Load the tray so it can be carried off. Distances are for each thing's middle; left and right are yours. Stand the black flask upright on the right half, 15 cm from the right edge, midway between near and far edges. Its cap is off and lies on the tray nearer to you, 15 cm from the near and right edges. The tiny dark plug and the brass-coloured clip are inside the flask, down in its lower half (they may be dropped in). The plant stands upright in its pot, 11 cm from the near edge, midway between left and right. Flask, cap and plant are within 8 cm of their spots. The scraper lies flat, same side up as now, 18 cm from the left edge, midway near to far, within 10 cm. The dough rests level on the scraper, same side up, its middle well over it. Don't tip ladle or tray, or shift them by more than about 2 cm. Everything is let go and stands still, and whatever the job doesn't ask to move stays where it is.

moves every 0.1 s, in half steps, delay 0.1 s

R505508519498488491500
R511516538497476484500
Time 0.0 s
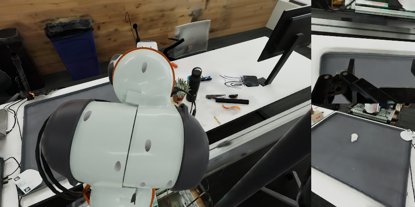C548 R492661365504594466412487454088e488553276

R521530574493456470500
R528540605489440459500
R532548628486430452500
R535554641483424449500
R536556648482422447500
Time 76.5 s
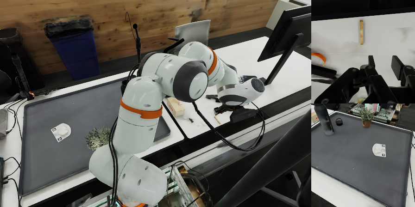C548 R596697405490594532405501468034e509575341

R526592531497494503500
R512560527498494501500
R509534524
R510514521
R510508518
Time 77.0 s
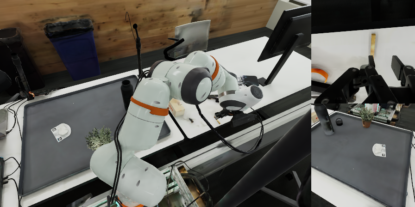C548 R599709406488594531405499467034e515584347

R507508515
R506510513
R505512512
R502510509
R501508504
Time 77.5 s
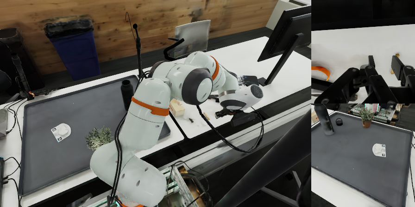C548 R600710408489594531406500466034e516585347

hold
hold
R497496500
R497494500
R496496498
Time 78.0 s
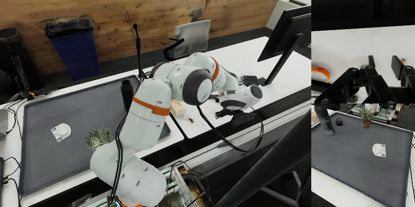C548 R601711409489594531406500466034e516587348

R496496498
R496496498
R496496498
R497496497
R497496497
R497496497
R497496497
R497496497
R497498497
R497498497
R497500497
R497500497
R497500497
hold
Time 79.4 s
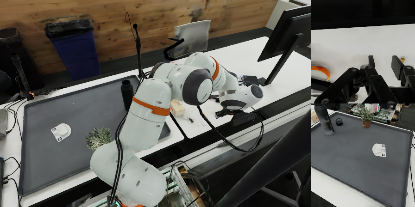C548 R601710409488594531406500466034e516586348

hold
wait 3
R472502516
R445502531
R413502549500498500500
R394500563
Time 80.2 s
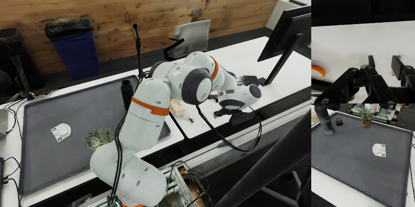C548 R598710409487594531406499465034e516586348

R407500557
R425498545
R458498525500506497500
R484498509500506497500
R501500502500508497500
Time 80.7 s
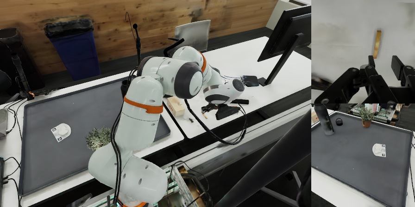C548 R581710419485594531408498461034e508582349

R507500499500508497500
R507500502500508497500
R508500504500506497500
R507500505500506497500
R502500506
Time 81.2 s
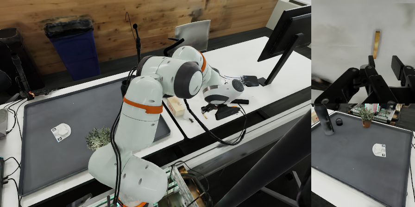C548 R581710419486594531407499463034e507581349

R500502506
R497502503
hold
hold
hold
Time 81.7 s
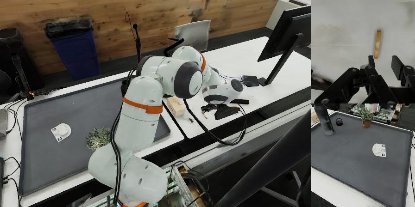C548 R581710419487594531406499465034e507581349

hold
R501506502
R503510503
R505514503
R508518504
R511524504
R511526504
R514530504
R515532506
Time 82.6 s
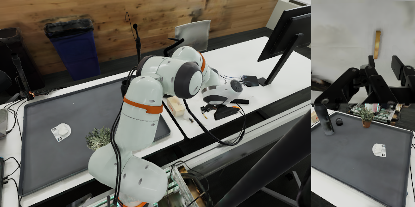C548 R581712420487594532406499465034e507582349

R516532507
R519532507
R521532509
R522530510502494499500
R522532510502494499500
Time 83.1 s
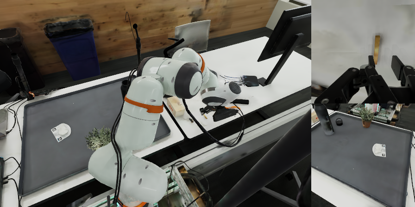C548 R580715419488594531406499466034e508583351

R522532510503494497500
R521530509503494497500
R521528509503494497500
R519528510502494499500
R519528510502494499500
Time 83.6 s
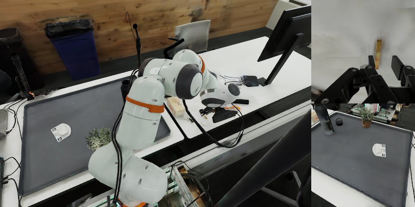C548 R581718419488594531406499466034e509585352

R519530510502494499500
R521532509502494499500
R519532507503494497500
R521526509503494497467
R519520507503494497467
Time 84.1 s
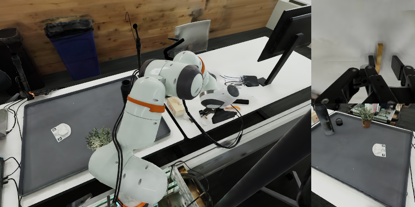C548 R580720419488594530406499466034e509587352

R516520507502494499470
R515522506502494499481
R515522506503494500491
R514522504501494502495
R513522502500494500495
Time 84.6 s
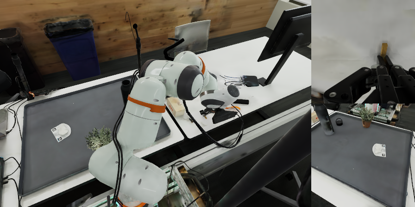C548 R582720420488594532406500466006e510587352

R508522501498496501495
R504522499
R500500500500500500495
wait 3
R500470500
R500438500
R474410503
R447384503
